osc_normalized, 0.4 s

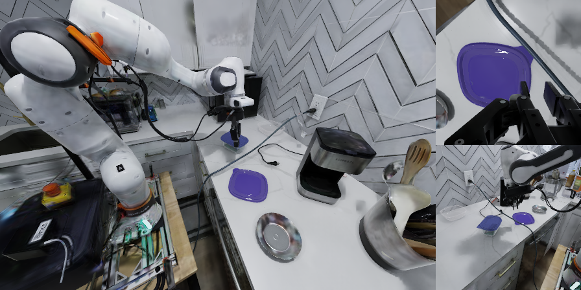R 466 -35 147, -6 -27 -96, 67 70 -24, 24. Camera 157 -478 515, 35 74 -57, 90 -44 -2

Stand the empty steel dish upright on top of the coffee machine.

[-0.061, -0.328, -0.063, -0.136, 0.138, 0.216, 0.46]
